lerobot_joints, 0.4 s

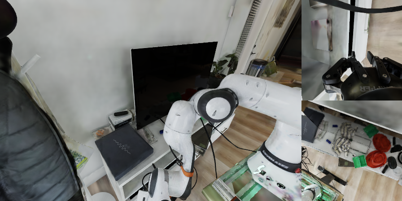R joints 45 77 23 -95 -104 132 47, 255 472 362, 48 -8 -87, -86 -20 -46, 39. Camera -28 632 1222, 75 -41 -52, -47 -88 2
{"j1.pos": 44.5, "j2.pos": 77.4, "j3.pos": 23.0, "j4.pos": -94.5, "j5.pos": -104.1, "j6.pos": 131.6, "j7.pos": 46.5, "grip.pos": 45}

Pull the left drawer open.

{"j1.pos": 45.5, "j2.pos": 84.9, "j3.pos": 21.6, "j4.pos": -84.5, "j5.pos": -105.7, "j6.pos": 132.8, "j7.pos": 42.7, "grip.pos": 46}
